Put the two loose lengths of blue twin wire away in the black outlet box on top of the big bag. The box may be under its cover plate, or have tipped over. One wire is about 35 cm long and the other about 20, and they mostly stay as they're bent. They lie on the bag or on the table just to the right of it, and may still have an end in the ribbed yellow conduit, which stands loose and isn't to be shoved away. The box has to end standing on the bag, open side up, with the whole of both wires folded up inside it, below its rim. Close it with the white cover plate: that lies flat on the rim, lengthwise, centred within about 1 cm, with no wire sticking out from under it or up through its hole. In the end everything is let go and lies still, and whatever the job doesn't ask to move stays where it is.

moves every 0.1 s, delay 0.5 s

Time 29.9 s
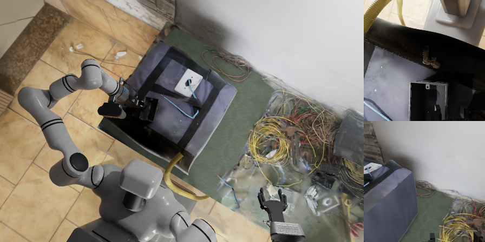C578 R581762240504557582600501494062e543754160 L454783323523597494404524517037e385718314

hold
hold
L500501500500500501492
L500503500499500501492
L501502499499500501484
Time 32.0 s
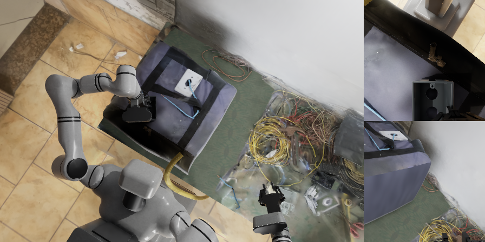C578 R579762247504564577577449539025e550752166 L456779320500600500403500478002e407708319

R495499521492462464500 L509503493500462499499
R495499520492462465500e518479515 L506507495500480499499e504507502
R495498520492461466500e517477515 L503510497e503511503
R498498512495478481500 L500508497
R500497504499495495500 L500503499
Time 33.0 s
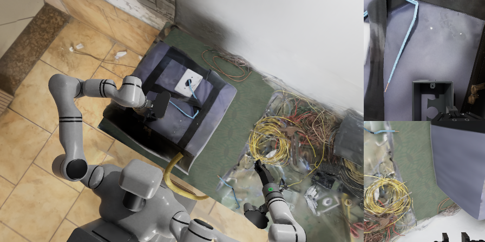C578 R573763265503577563430456556025e568740182 L460782315500600501471501404002e409708319

R495498521493458470500 L500498499
R495498521492458471500 L500493500
R494497521492457472500e509476525 L500489500
R493497520493455473500e506477524 L500488501499500498500
R493497520494455475500 L499488501499500496500
R491498520494455476500 L496492503497499492500
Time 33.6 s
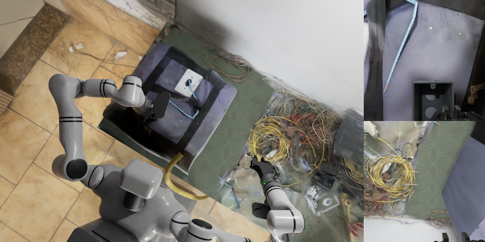C578 R571764271502582557401494513025e572735190 L460782314500600500471500404013e409708319

R489499519493455476500 L495495503496499488500
R487500518494454477500 L492497504496498487500
R486499518495453477500 L492498503496499487500
R483501518496453478500 L492499503495498487500
R482501517497452478500 L492499503495498487500
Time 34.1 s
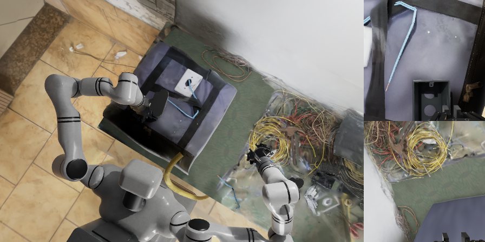C578 R567764281501589546442539428025e575725205 L461777314507600498469500405013e403707318

R481502516497452479500 L491499503495498487500
R479503516496452479500 L492499502495498487500
R477503515496452479500 L492499502495497488500
R477502515496451480500e493491521 L492499502494498488500e475525483
R476503514495451480500 L493499502494499487500e478527483
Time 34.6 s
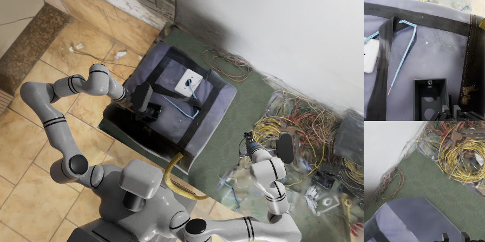C578 R560765289503592540538536415025e574719219 L459775314532594490469501405013e384712313

R476503514495451481500 L494500500494498487500
R475503515495451481500 L494499501494498487500
R476503514495452482500 L494499502494499486500
R475503514495451482500 L494499501493498486500
R476504514495450482500 L495498500493498487500
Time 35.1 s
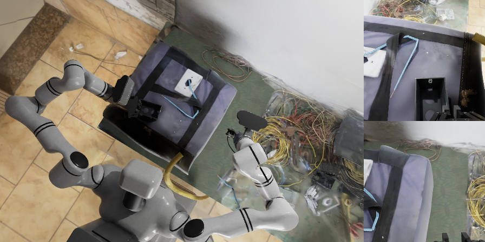C578 R549767296505593536599501483025e571716230 L456774315554583484469501405013e369722304

R475504514494450483500 L495498501494499487500
R475504514494451483500 L495497501494499486500
R475503514494451484500 L496499501494499486500
R475504513494451484500 L497500501494499486500
R476504514494451485500 L500503500496499492500
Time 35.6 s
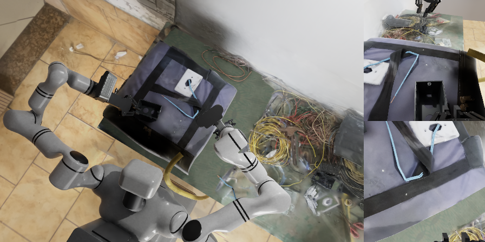C578 R538769302507594532572473564025e565714240 L454772316571567478470500404013e363733296

R475504514493450485500 L501505499498499497500
R475504513493450485500 L503508499
R475504513493450485500 L503511499
R476504513492450486500 L504511499
R475504513492451486500 L504510498
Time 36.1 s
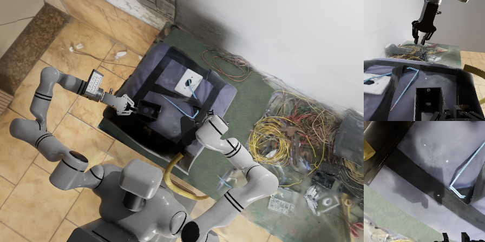C578 R526771308509595529479473594025e555711251 L452772316584547474471499404013e362744291

R474505513492451487500 L502507499
R474505513492449487500 L501504500
R475505513492450488500 L500503500
R475505513492450488500 L500503500
R485503507495473493500 L500502500
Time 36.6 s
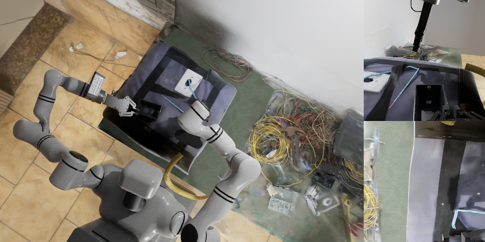C578 R515773315511596525406501535025e543709260 L453776316585545474471499404013e363747290

R494501502499495499500
hold
hold
hold
hold
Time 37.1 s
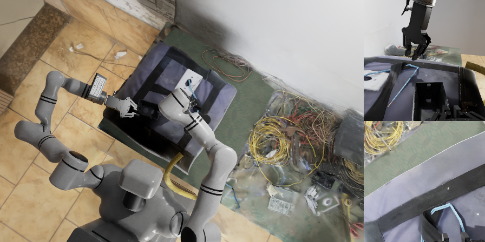C578 R503775321512597521418522447025e528707266 L454778316585545474471499404013e364748290

R504508494 L499500500500500500487
R507515489499501500500 L500500500500500500487
R509517489 L500500500500500500495
R507514492499501500500
R505508495
R504507498
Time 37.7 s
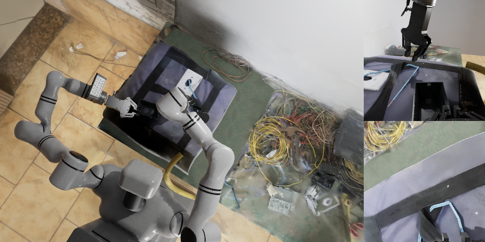C578 R503777320512597521419522445024e527708266 L454778316585545474471499404006e364749289

R503508500500500501500
R502508499
R501507499
R501506500
R501506500499501500500
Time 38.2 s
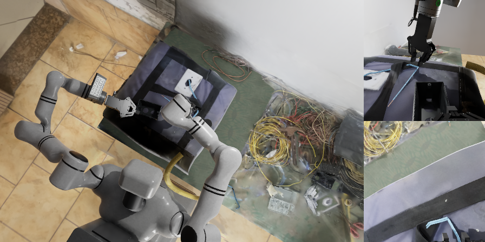C578 R505783316512597519419521446024e532711265 L454778316585545474471499404001e364749289

R501506499
R501507499
R501505499
R500502500e499496500
Re499495500
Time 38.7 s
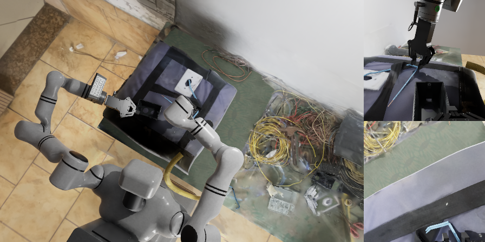C578 R506786316511598519418519446024e534713265 L454778316585545474471499404001e364749289

hold
hold
hold
hold
R500502500
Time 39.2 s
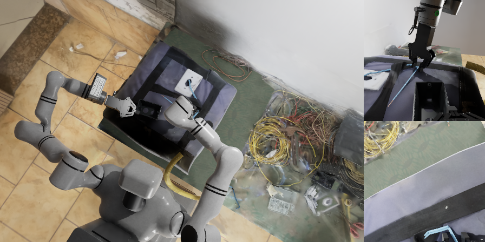C578 R506788316511598518418519446024e534714265 L454778316585545474471499404001e364749289

R500504500
R500505500
R500506499
R500506499
R500500500
R500500500
hold
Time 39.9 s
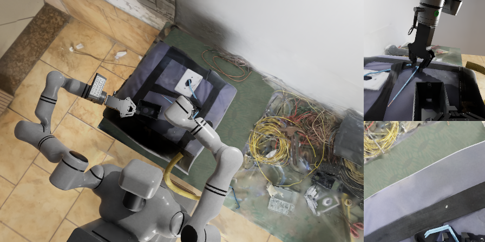C578 R506788316511598518418519446024e534713265 L454778316585545474471499404001e364749289

hold
R500503499500500500494
R500505499500500500494
R500505500500500500489
R501506500500500500492
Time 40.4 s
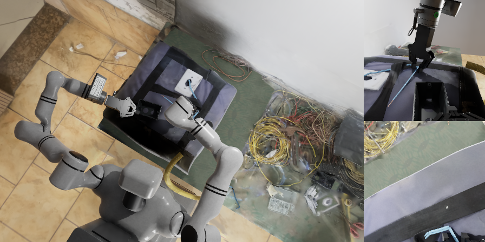C578 R506789316511598519418519446024e534714265 L454778316585545474471499404001e364749289

R502505500500500499491
R503505500500500499495
R503504500500500499492
R503504500500500499495
R503503500
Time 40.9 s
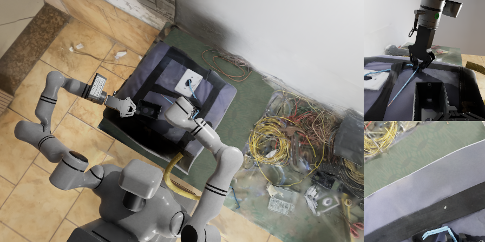C578 R505790316510598519418519446014e534714265 L454778316585545474471499404001e364749289

R503503500
R503503500
R503503500
R503503500
R503503500
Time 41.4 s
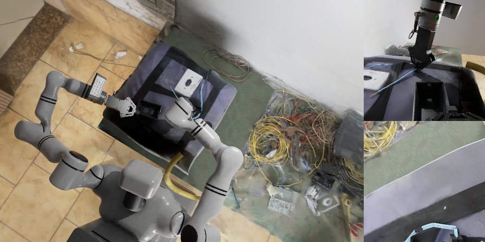C578 R505791316510598519418519446003e534714265 L454778316585545474471499404001e364749289

R503502500
R503502500
R498488500500504500497
R493473501500508501497
R487463502501508502497
R488463502502508502497
R484469502502509502497
R480474503501511503497
R470483504502514506497
R464490504502517509497
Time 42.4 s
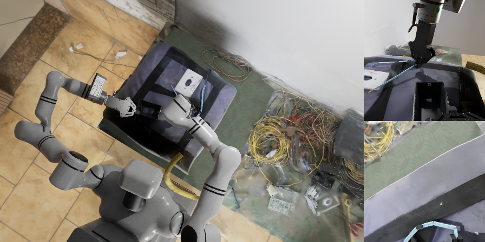C578 R503782316511598518413518454003e530710266 L454778316585545474471499404001e364749289

R460497504502516510497
R460499505502517510497
R458500505501517510497
R458500505500517510497
R458501504500517510497
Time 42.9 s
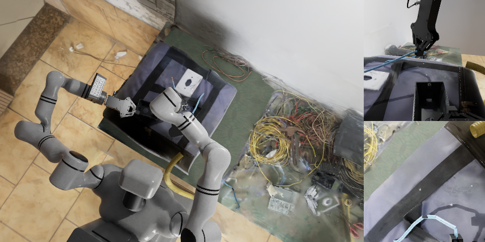C578 R491771318506598519403510478003e521704266 L454778316585545474471499404001e364749289

R459502504500517510497
R469509503500510507497
R478515503500504503497
R486520503
R490523503
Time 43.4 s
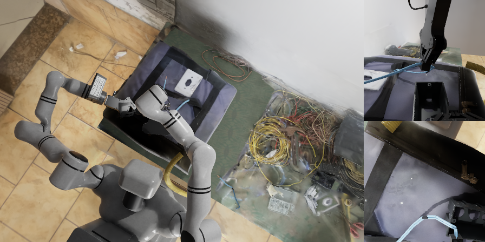C578 R473770320496598520401494509003e511704267 L454778316585545474471499404001e364749289

R495514502
R499505501
hold
hold
hold
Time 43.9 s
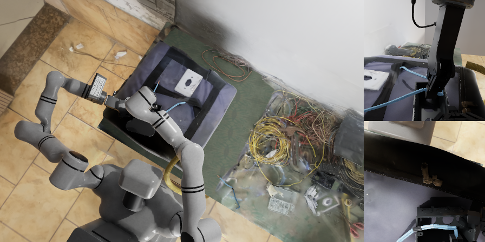C578 R461777322491597521404486523003e504707267 L454778316585545474471499404001e364749289

R496501503498522505497
R493502505496545509497
R494502503495550511497
R496503501495550511497
R499503501496550511497
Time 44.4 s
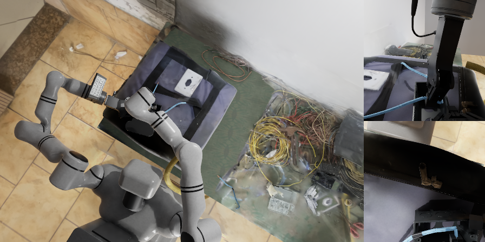C578 R460779322491597521404486523003e503709268 L454778316585545474471499404001e364749289

R499503500496550511497
R501502500495550511497
R502500503496550510497
R499499504496550511497
R498500502496549511497
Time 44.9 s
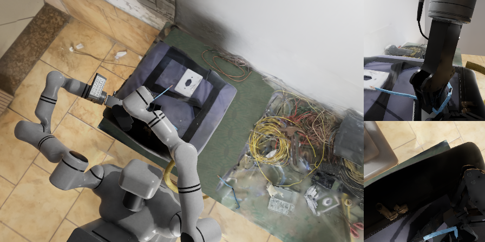C578 R458780324491597521466478591003e500709267 L454778316585545474471499404001e364749289

R499500501496550511497
R499499500496550510497
R499498500495549511497
R499497501496550511497
R499498500496550511497
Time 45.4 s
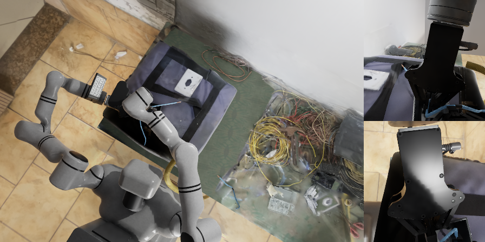C578 R458781324491597520553487584003e500710267 L454778316585545474471499404001e364749289

R499498500496550511497
R499499500495550511497e494504500
R499500500495550511497e493505499
R500503498495550510497
R499502498495550510497
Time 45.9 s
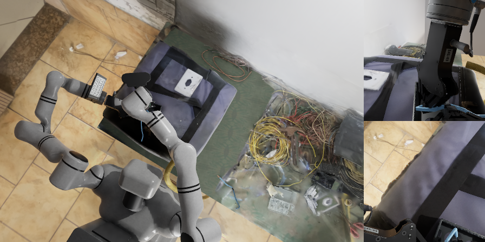C578 R459780324491597521600509501003e499709267 L454778316585545474471499404001e364749289

R499501499495550511497
R498501499496550511497
R498501499496550511497
R498502498496550511497
R499501499498527506497
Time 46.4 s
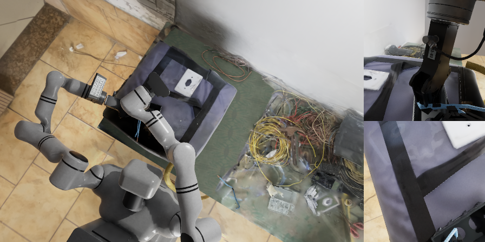C578 R459780324491597521553522418003e497711267 L454778316585545474471499404001e364749289

R498500500500504502497
R498499500
R498499500
hold
hold
